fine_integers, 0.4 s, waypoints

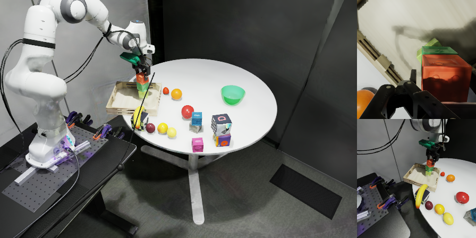R 618 -74 146, -1 0 -100, 25 97 -1, 72. Camera -551 -917 1039, 68 34 -65, 46 -89 1
61755,-7351,14634,-4018,-31054,62,7219

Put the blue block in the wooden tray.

61846,-7378,15023,-4009,-31034,61,7321
